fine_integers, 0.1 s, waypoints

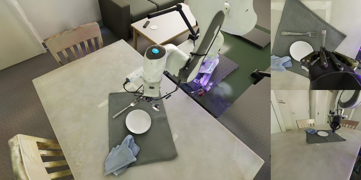R 467 3 73, -1 -1 -100, -100 -1 1, 11. Camera 762 260 736, -34 -44 -83, -79 61 0
46670,261,7254,22216,-22025,-5,1078

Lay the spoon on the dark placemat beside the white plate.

50116,4101,7327,26606,-16623,25,40
